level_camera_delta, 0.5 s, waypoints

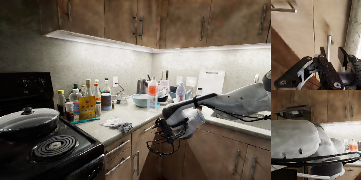R 148 430 829, -54 57 62, -42 -82 38, 30. Camera 396, 0 18 98, 100 -3 0

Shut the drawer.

R495490499502497501501
